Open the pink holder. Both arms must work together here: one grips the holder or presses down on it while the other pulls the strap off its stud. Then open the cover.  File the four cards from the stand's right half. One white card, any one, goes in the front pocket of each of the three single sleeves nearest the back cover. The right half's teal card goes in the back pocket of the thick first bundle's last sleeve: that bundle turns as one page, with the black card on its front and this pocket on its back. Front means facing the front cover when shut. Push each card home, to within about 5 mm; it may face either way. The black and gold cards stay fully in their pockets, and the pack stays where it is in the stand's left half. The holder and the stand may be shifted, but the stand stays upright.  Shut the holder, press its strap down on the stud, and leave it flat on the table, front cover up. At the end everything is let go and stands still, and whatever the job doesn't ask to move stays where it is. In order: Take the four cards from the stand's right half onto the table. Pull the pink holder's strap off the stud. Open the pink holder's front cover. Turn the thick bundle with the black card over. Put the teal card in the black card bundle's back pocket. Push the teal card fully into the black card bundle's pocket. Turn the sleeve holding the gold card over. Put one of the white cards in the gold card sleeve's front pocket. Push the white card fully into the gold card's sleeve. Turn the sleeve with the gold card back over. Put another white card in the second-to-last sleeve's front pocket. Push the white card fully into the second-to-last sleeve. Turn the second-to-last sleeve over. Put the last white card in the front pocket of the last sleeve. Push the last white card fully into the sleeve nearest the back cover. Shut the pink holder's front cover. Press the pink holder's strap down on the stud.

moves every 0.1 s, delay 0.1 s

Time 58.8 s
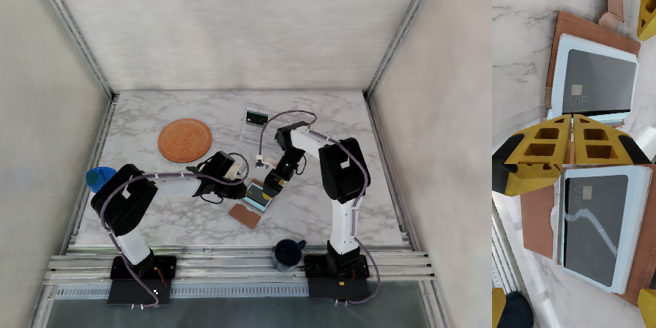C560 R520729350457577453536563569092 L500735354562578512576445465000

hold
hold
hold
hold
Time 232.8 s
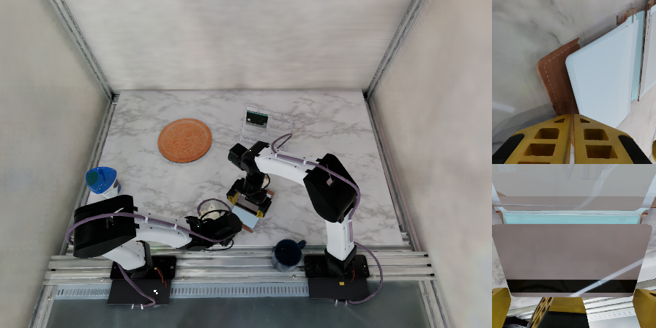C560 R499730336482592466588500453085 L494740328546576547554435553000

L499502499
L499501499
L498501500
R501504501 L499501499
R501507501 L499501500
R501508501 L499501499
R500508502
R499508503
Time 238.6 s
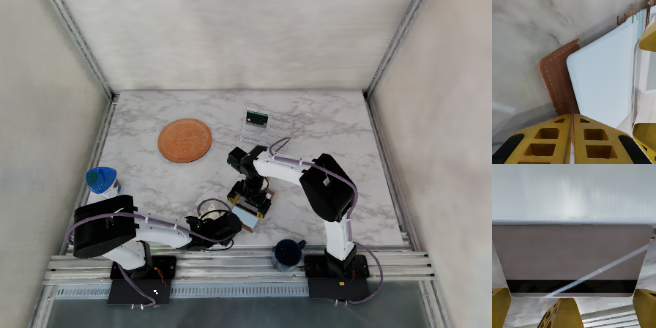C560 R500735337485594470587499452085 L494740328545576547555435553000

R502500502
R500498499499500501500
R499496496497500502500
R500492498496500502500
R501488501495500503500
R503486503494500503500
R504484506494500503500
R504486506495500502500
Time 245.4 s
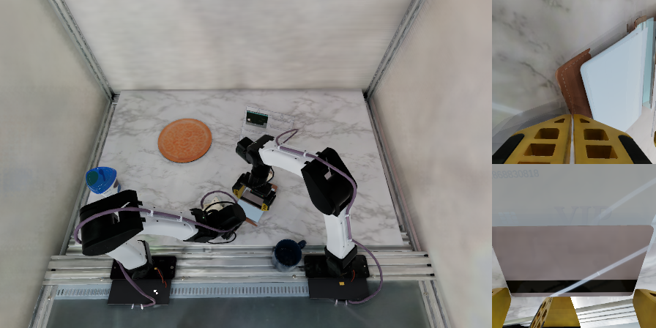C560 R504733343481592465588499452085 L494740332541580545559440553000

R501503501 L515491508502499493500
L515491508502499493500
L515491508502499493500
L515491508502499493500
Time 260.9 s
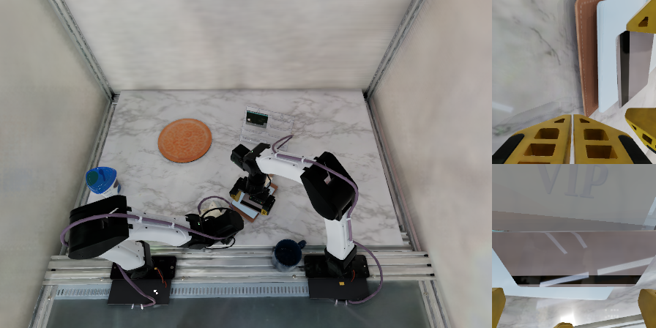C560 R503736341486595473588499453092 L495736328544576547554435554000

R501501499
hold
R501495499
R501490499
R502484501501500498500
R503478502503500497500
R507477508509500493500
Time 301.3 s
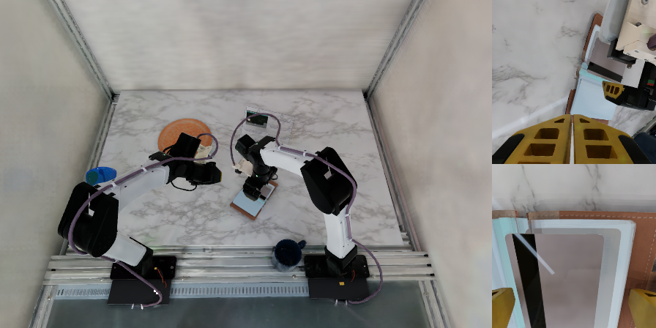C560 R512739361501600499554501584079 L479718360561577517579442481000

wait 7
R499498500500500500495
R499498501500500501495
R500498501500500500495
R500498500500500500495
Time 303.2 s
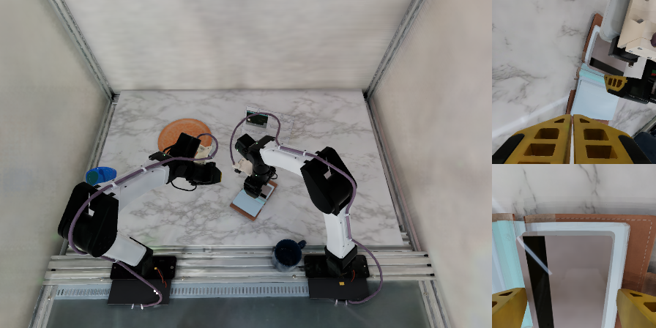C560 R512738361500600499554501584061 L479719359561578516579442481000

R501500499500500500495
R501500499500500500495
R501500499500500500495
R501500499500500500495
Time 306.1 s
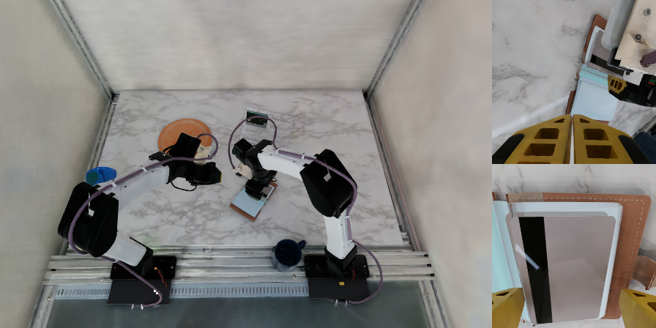C560 R515738361511599506551489585065 L479719359561578516579442481000

R495493508506502502500
R495493507506501502500
R495494506505501501500
R497496504503500501500
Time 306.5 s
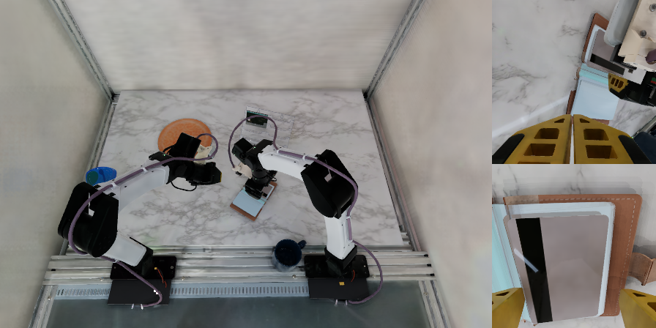C560 R514737362510599509553487584065 L479719359561578516579442481000

R498499502
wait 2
R499501501
R499502501
R499504501
R499505501
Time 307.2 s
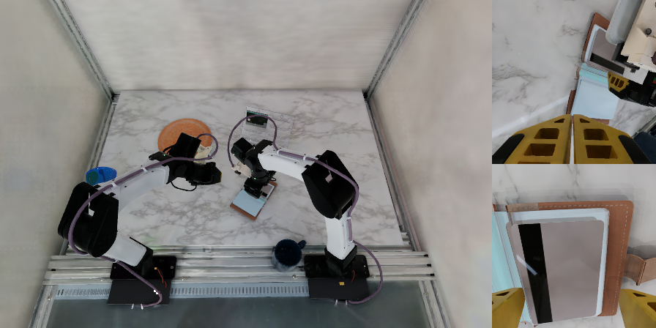C560 R514736362510599511553485584065 L479719359561578516579442481000

R499505500
R500505500
R500505499
R500505499
R500505499
R500505499
R501505499
R501505499
R501505499
R500504499
R501504498
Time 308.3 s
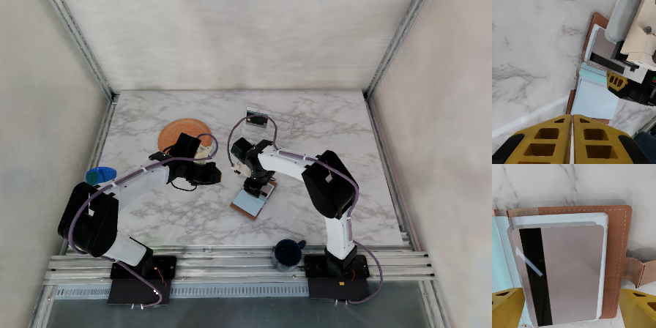C560 R513736363509599512553485583065 L479719359561578516579442481000

R501504499
R501504498
R501504498
R501503498
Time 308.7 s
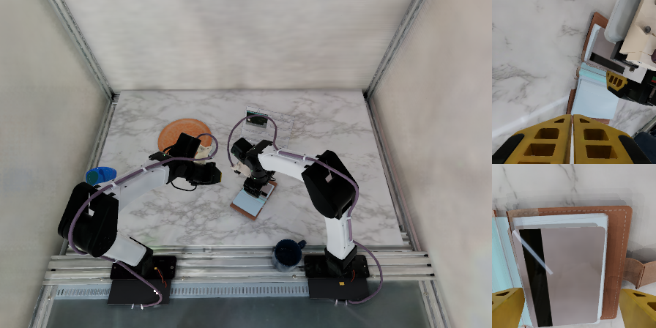C560 R513737363509599512553485583065 L479719359561578516579442481000

R501503498
R501502498
R501501498
R501501498
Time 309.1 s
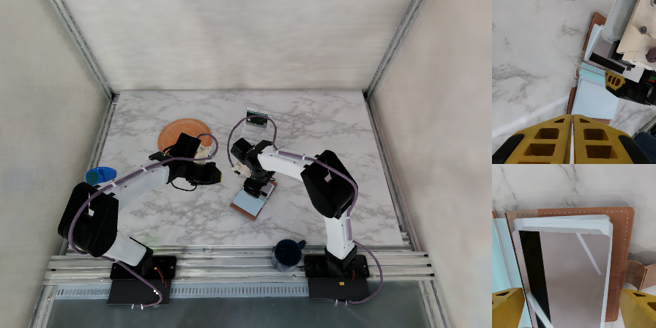C560 R513737363509599512553485583065 L479719359561578516579442481000

hold
hold
hold
hold
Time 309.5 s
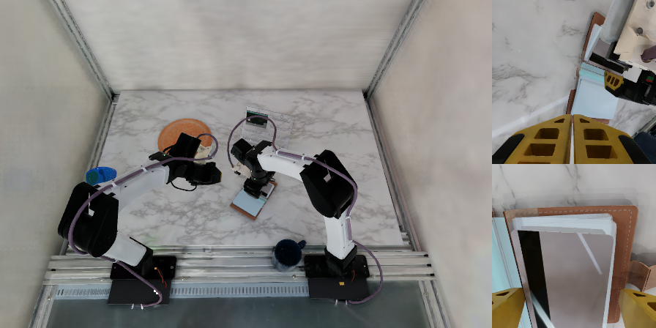C560 R513738363509599512553485584065 L479719359561578516579442481000

R499498501
R499498501
R499498501
R499498501
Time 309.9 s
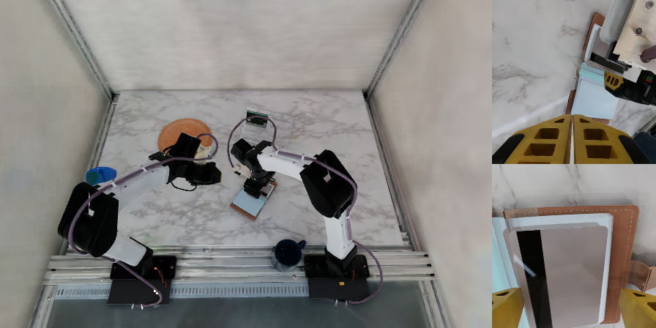C560 R513738363510599512553485584065 L479719359561578516579442481000

R499494500
R499490500
R500490502
R501490504
R501490504
R500490503
R499492502
R499494503
R500497502
R500499502
R500498502
R500498502
R500499502
R500498502
R499498502
R500499502
R499498502
R499498502
R500499502
R500499502
R499498502
R499499502
R499499502
hold
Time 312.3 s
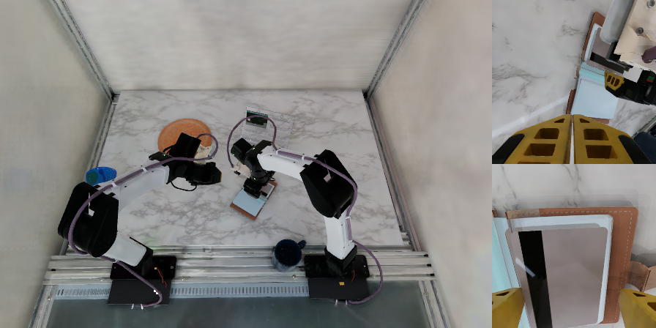C560 R513738363509599512552485584065 L479719359561578516579442481000

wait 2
R500496500
R500493500
R502493501
R504495501
R505497500
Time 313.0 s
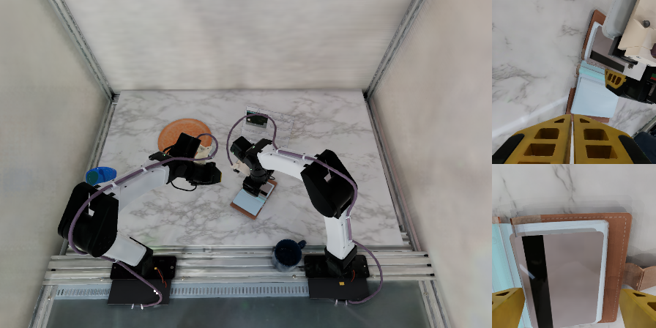C560 R512736364508599513553485584065 L479719359561578516579442481000

R505498498
R504498497
R503498496
R503498496
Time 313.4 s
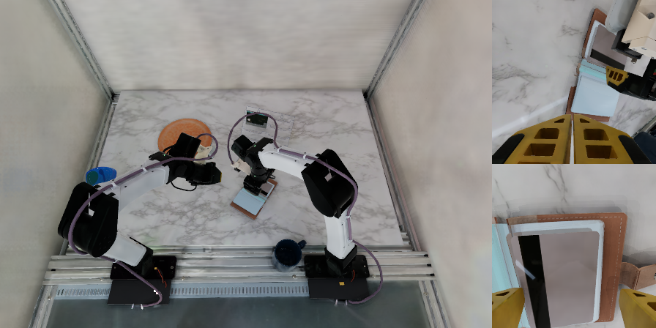C560 R513736365508599513553485583065 L479719359561578516579442481000

R503498496
R503498496
R502499497
R501498498
hold
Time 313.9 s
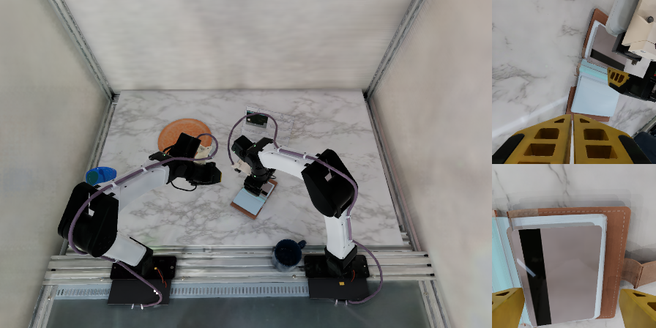C560 R514736364509599512553486584065 L479719359561578516579442481000

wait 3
R500498502
R500498504
R500498504
R500498504
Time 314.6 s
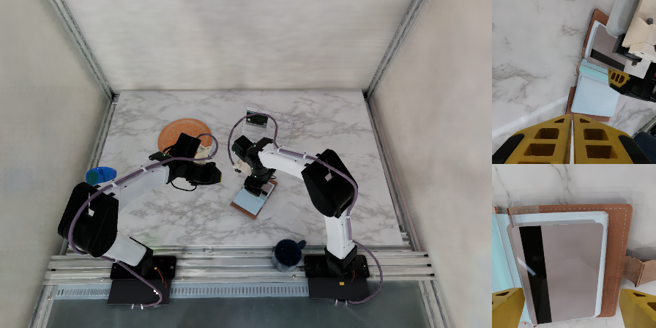C560 R514736364509599511552486584065 L479719359561578516579442481000

R500498503
R501499503
R500499503
R500499503
R501499503
R501500502
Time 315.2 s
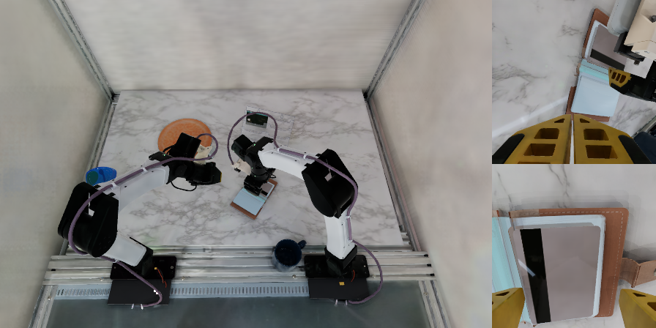C560 R513735364509599512552485584065 L479719359561578516579442481000

R502501501
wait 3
R500503500
R500505500
R500507500
R500509500
R500509500
R500509500
R500509500
R500509500
R501508500
R501508499
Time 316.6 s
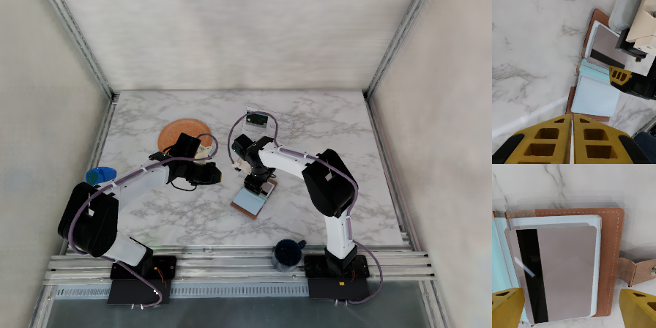C560 R513735365509599512553485584065 L479719359561578516579442481000

R501507498
R501506499
R501504499
R501503499
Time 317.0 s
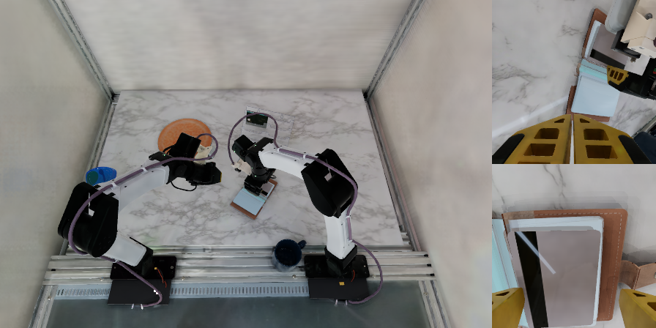C560 R514737365509599512552485584065 L479719359561578516579442481000

R501503499
R501502499
R501502499
R501502499
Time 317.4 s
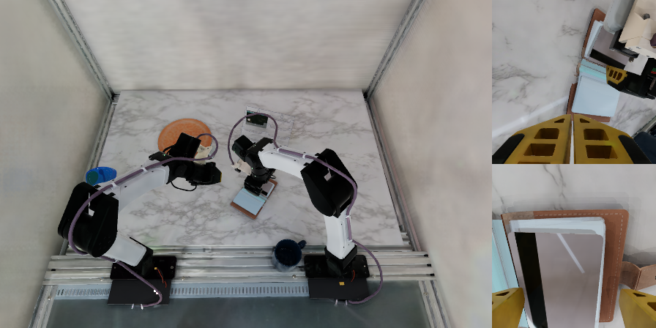C560 R514737365509599512552485584065 L478719359561578516579442481000

R501502499
R501502499
R501502499
R501501499
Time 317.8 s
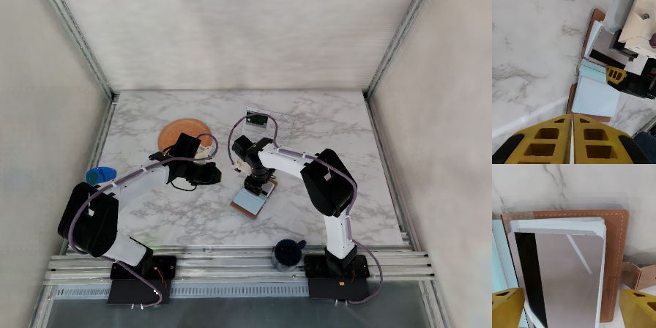C560 R514737365509599512552485584065 L478719359561578516579442481000

R501501499
hold
hold
hold
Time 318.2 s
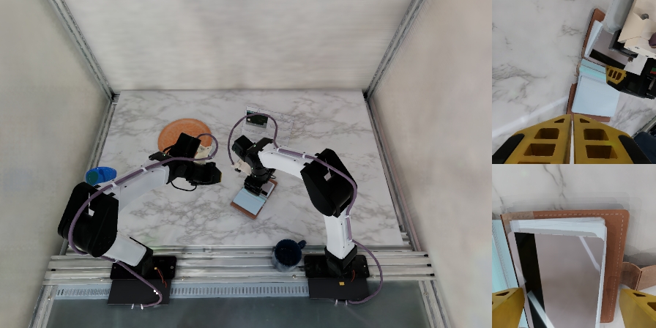C560 R514737365509599512552485584065 L478719359561578516579442481000

hold
hold
hold
hold
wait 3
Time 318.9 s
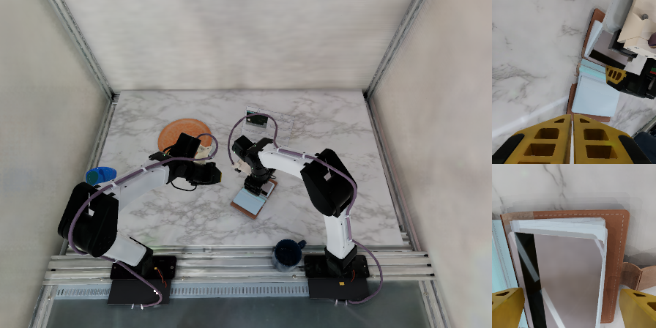C560 R514737365509599512552485584065 L478719359561578516579442481000

hold
hold
hold
hold
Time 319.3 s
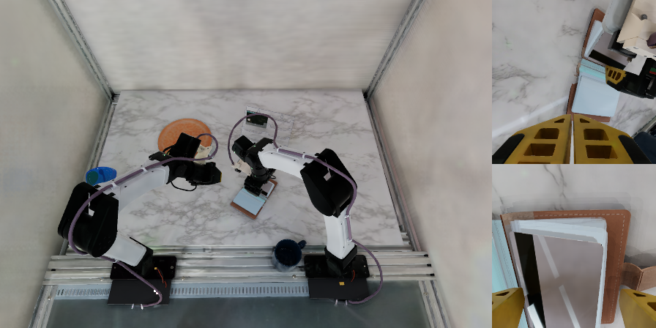C560 R514737365509599512552485584065 L478719359561578516579442481000

hold
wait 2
R499499500501499500500
R499499499502499499500
R499499498
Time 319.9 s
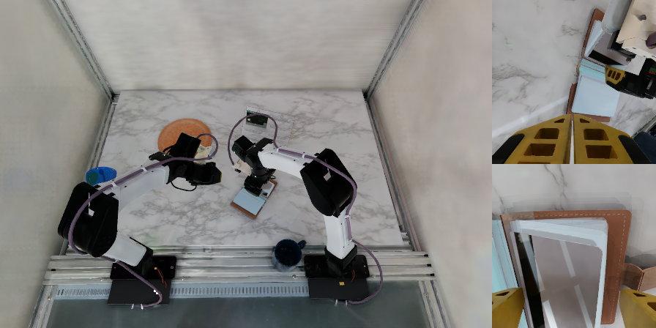C560 R514738365509599512552485584065 L478719359561578516579442481000

R499499498503500498500
R499498498503500498493
R499498498504500498494
R500498498504500497493
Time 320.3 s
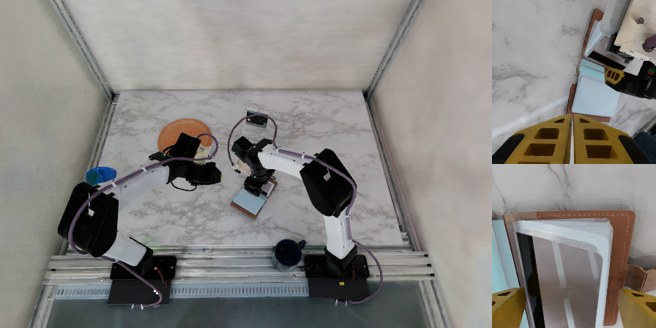C560 R513738364509599512552485584062 L478719359561578516579442481000

R501497498505501497500
R501497498505501497500
R502497499505502497500
R502497499505502497495
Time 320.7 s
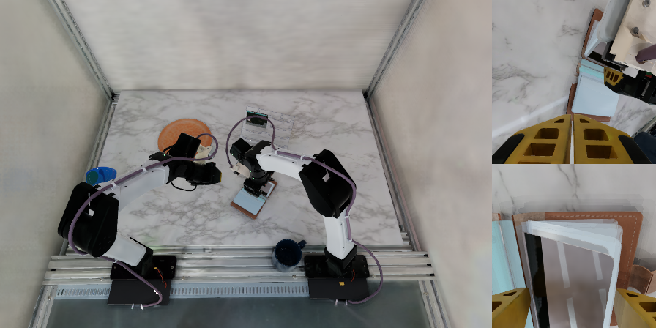C560 R513738364510599513551484585057 L478719359561578516579442481000

R502497499505502497495
R502496499505502498493
R502497499504502498490
R502497499503502498490
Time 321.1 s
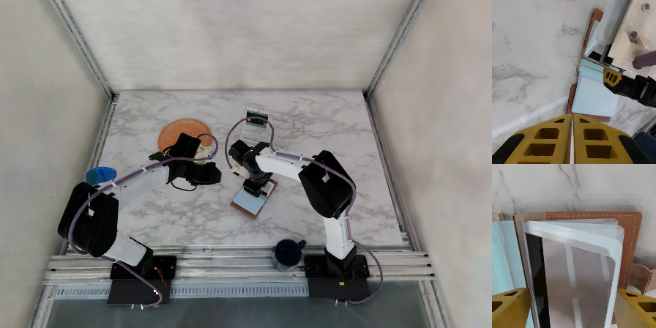C560 R513738364511598515551481584055 L478719359561578516579442481000

R502499499502502498495
R502500498
R501500498
R501500498
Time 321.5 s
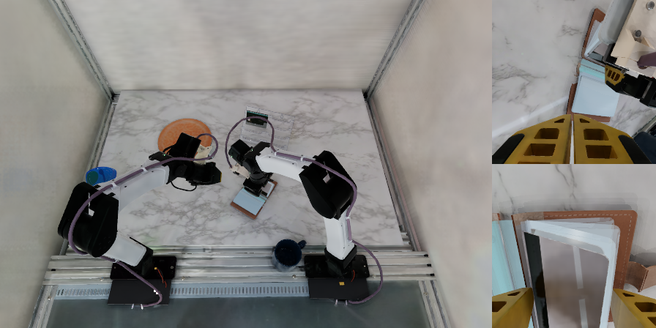C560 R513737364511598516551480584052 L478719359561578516579442481000

R500496496496501503507
R499493494490501507500
R495489491484501511500
R493485488479501513500
R489482483477500514500
R486478479477498514500
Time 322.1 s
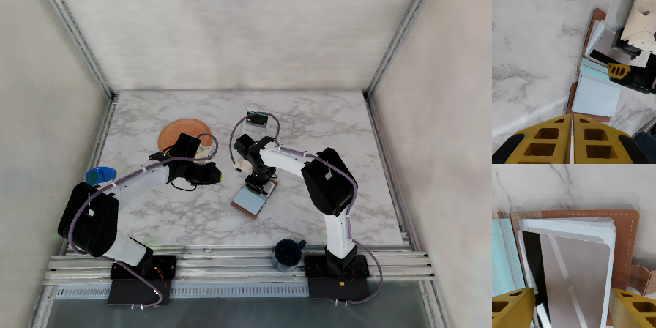C560 R513737364504600505554494584050 L478719359561578516579442481000

R482474475479498514514
R479473472481498514500
R477473469484498512510
R477475467487499510500
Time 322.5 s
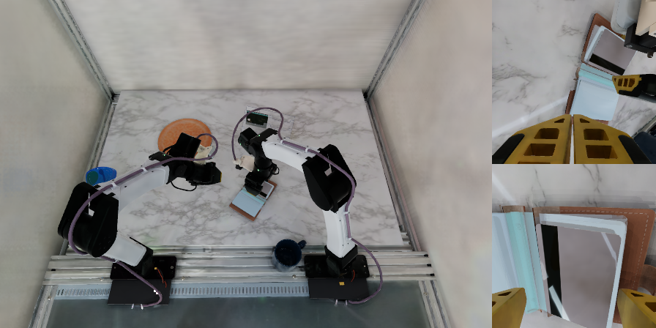C560 R511735360495599488554512583063 L478719359561578516579442481000

R476475466490499508514
R474475465492499507513
R472476463494500507521
R473476461495501506514
